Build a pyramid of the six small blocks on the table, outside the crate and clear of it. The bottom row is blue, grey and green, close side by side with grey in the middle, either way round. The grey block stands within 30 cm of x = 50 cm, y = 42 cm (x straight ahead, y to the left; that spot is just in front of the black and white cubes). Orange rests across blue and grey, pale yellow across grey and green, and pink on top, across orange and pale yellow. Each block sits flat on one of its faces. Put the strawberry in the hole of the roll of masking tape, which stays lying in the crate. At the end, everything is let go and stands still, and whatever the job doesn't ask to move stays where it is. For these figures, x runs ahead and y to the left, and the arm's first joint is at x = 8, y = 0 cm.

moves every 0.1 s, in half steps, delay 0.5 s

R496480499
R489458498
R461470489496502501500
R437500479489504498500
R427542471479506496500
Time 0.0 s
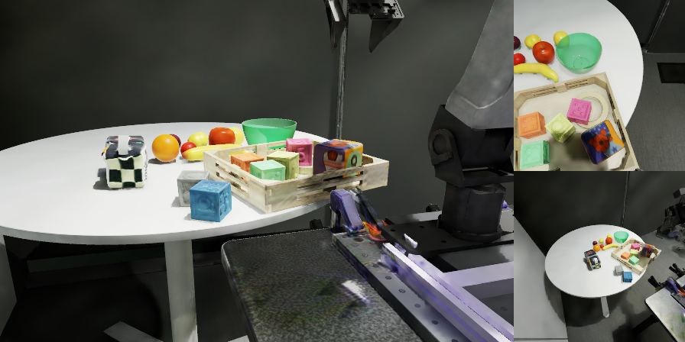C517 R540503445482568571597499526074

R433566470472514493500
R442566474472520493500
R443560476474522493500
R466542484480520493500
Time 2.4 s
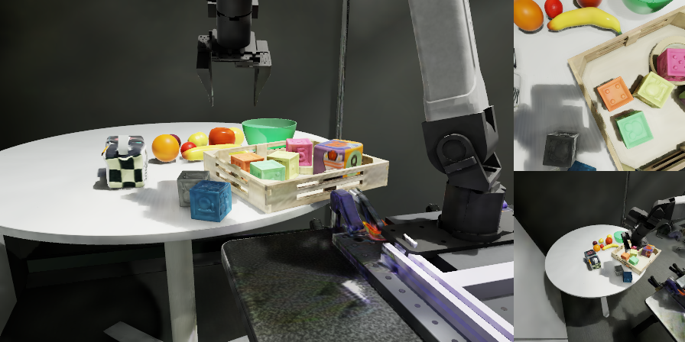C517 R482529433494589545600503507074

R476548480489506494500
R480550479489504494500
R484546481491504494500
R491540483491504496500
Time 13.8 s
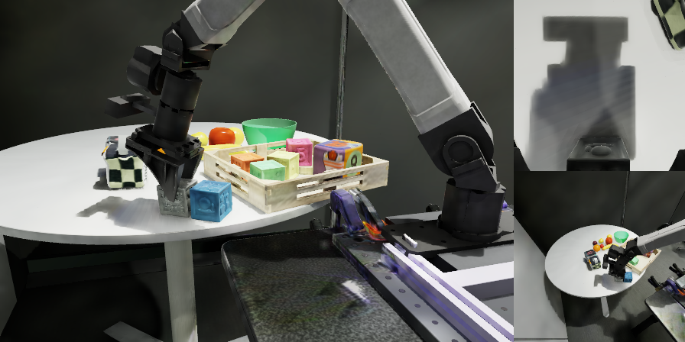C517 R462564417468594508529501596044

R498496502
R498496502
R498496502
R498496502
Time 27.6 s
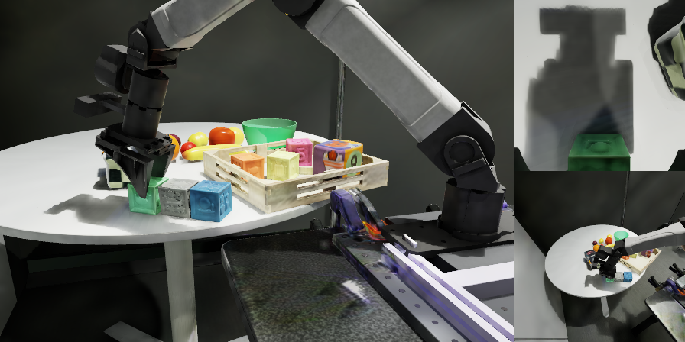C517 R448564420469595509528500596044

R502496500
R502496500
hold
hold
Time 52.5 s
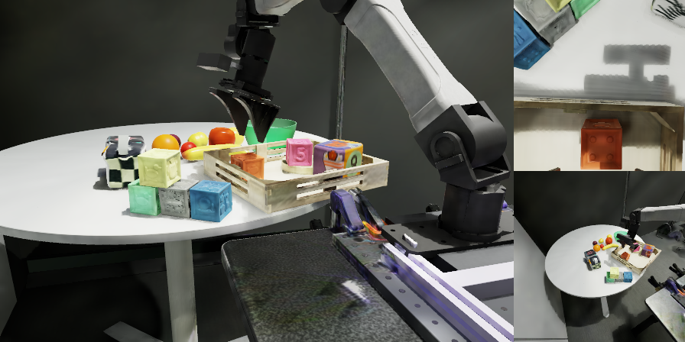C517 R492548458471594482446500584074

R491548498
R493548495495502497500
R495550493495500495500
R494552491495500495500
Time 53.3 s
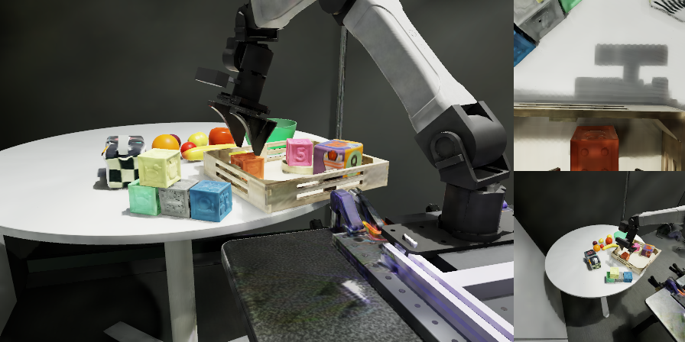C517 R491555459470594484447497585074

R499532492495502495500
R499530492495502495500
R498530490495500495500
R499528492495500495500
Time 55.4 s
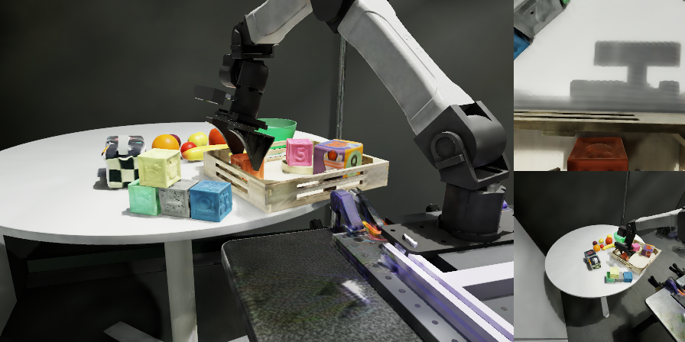C517 R490562458472594482448501585074

R498496500500500502460
R498474500
R498452498
R497410494500502502490
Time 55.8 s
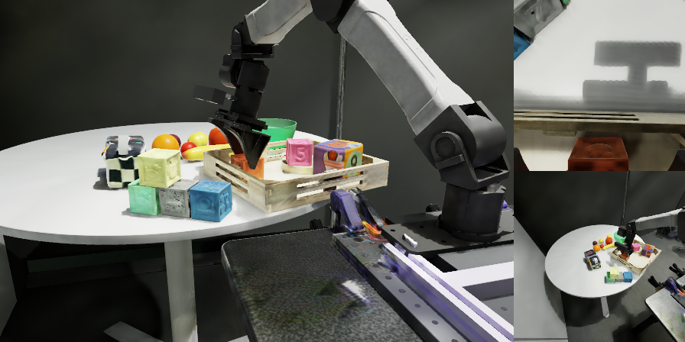C517 R490562458473594481448501585044

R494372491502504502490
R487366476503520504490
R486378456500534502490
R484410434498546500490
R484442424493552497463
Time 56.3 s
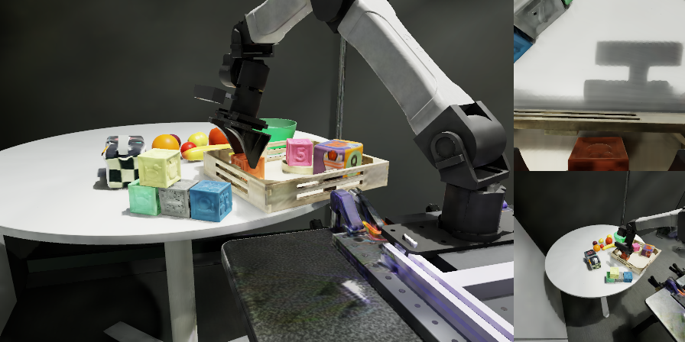C517 R491561457473594481448503585044

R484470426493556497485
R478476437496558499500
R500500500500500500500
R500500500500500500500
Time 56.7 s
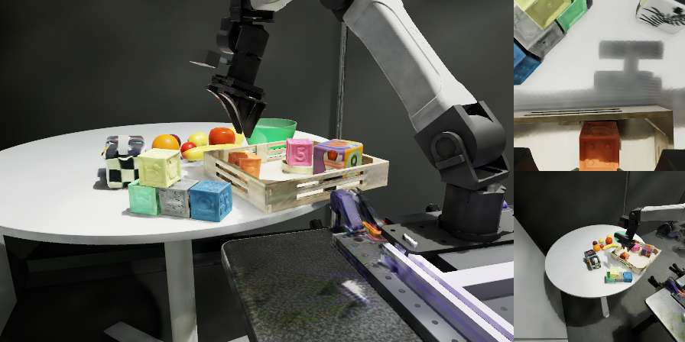C517 R488541454468594487457498590015

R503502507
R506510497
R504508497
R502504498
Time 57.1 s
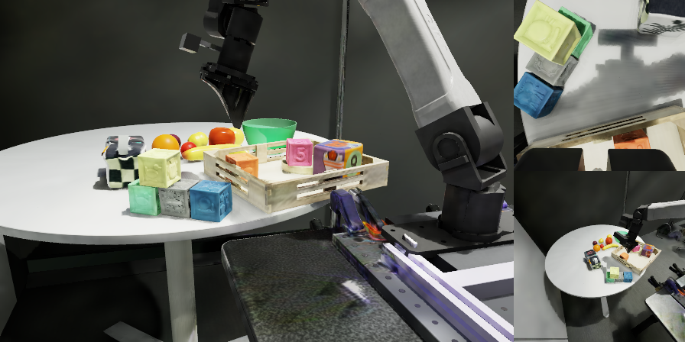C517 R485538442469594489475503597000

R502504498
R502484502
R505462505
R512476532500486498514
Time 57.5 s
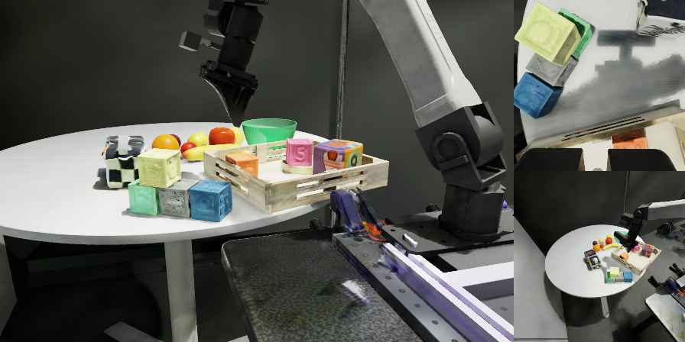C517 R486538444468594489473502596000

R516498554500472498513
R523528549497470494512
R531554535492470491540
R524554520493470493540
R512542518495472497540
R504532520498474500527
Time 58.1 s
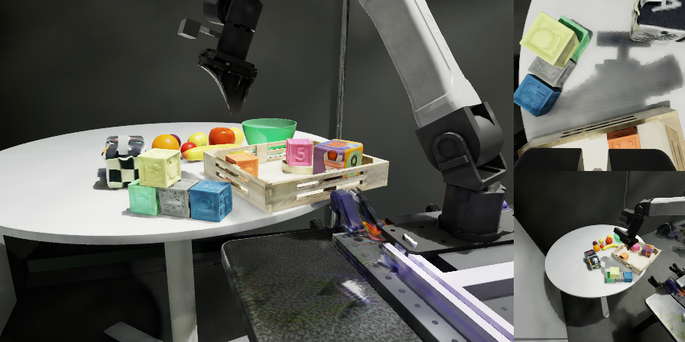C517 R485532448466594492469497595016

R501526516498478502513
R500524512498484502500
R502524510498490500500
R501526508498494500500
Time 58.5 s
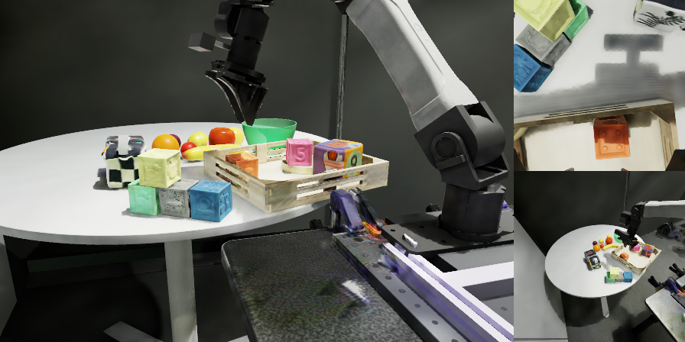C517 R490540454472595485458502591060

R499530506
R499534506
R501536504
R501532504
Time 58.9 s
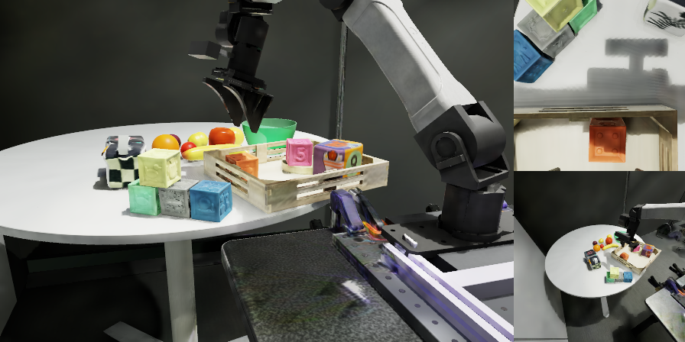C517 R490542455472595483451501587074

R501526504
R499520506
R499520504
R501520504
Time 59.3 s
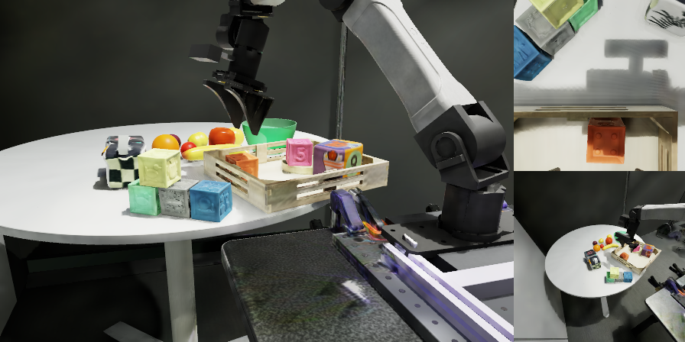C517 R490544456472595483450501586074

R501520504
R500518502
R498508502
hold
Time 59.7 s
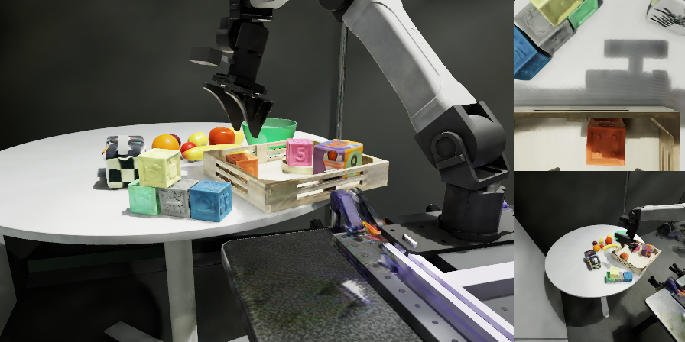C517 R490544456472595483450500586074

R498496500
R498496502
hold
hold
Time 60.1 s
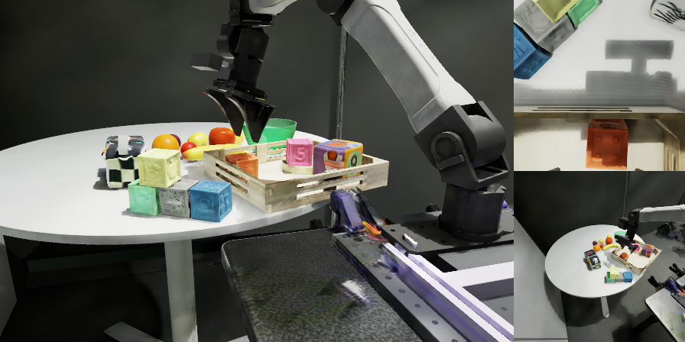C517 R490547456473595482449502586074

hold
hold
hold
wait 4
R490520502500506500500
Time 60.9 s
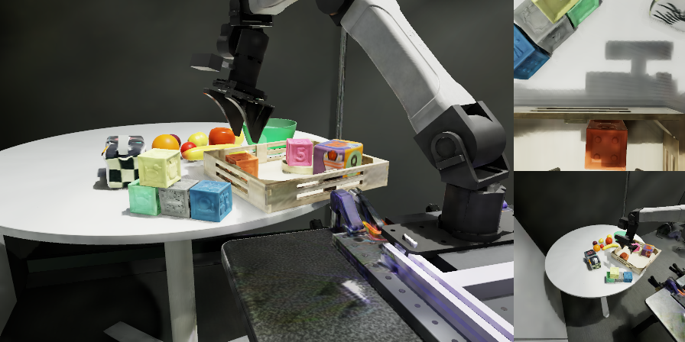C517 R490547456472594482449502586074

R479536506500512502500
R481536506500510502500
R486548501498512500500
R493552495498510498500
R493552493498510498500
R493548495498508500500
R493536495500506500500
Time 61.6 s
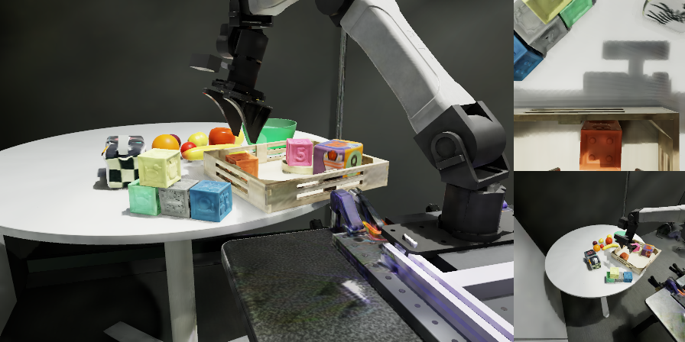C517 R489549458471594484452499588074

R493530495
R495528493
R495528493
R496532491
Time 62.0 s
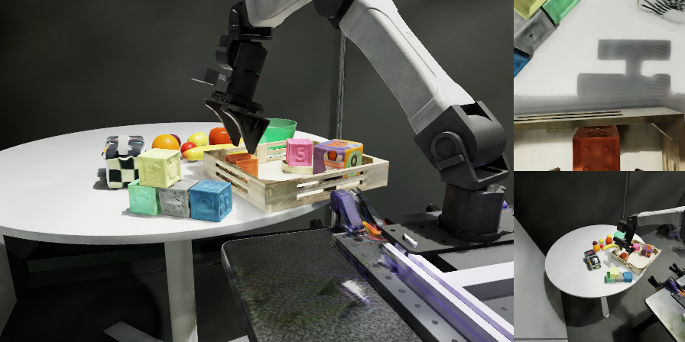C517 R488555458470594485455500589074

R498532490
R498530488
R498524488
R498518488
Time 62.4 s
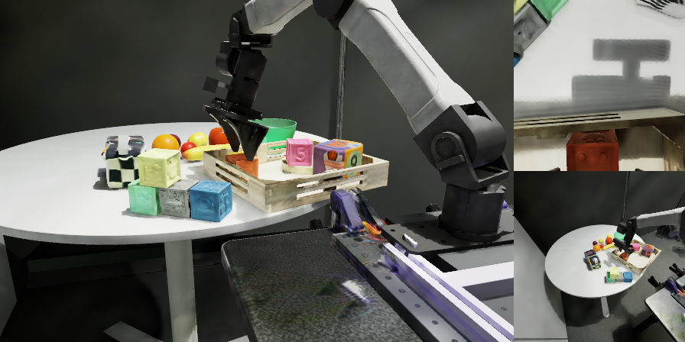C517 R488558459469594486456499590074

R499516486
R499514486
R499514486
R500510488
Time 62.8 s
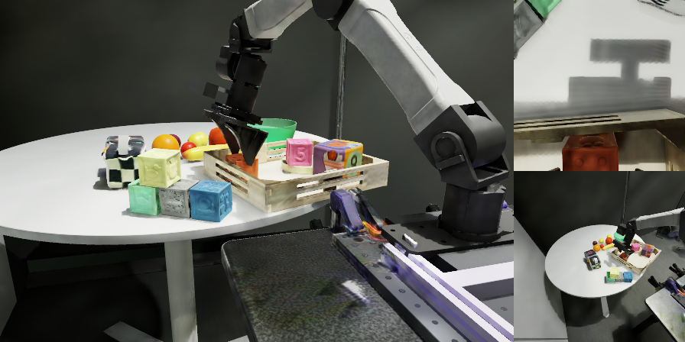C517 R488560459469594487456498590074

R499506494
R502504498
hold
hold
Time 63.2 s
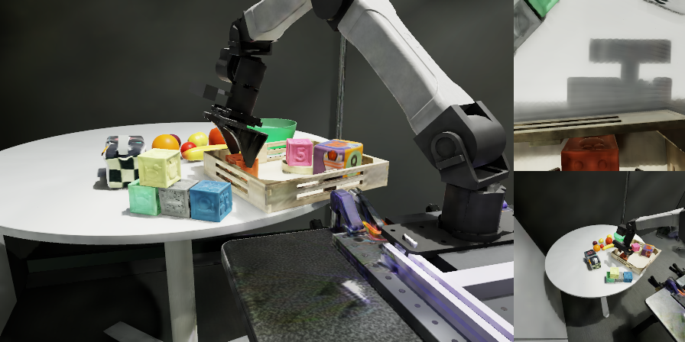C517 R488561458469594486457499590074

hold
R502502502500500500460
R502502502500500500460
R502500502500500500460
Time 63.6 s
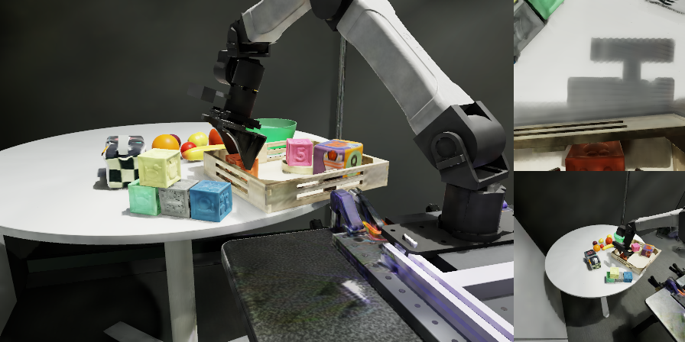C517 R487561458470594486457500590074

R502500502500500500460
R500500502500500500460
R500500500500500500460
R500476500
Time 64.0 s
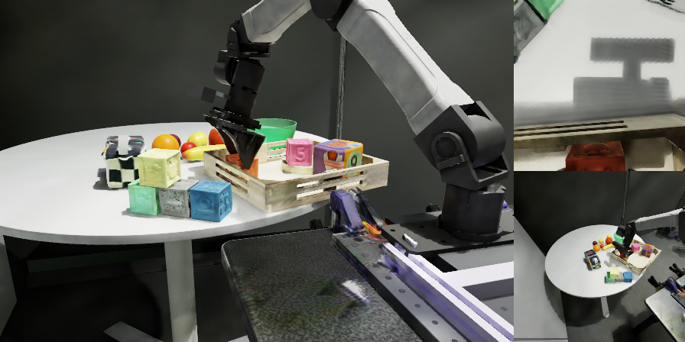C517 R487562457470594485457500590045

R502450500
R502404500
R500364500
R494356477502512502490
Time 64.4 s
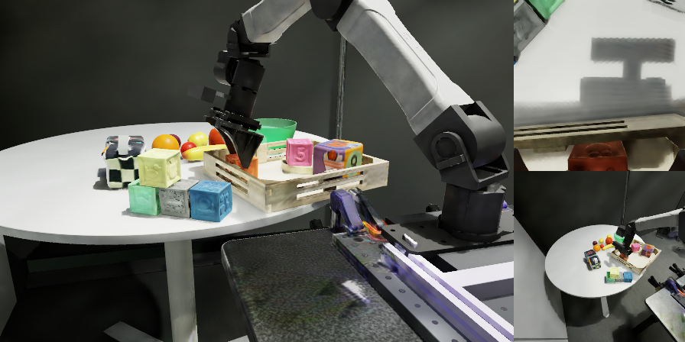C517 R487562457470594485457500590045

R494372446498524500490
R496410415493538497490
R489424407493546497490
R481436412498554500490
R474442428505560505490
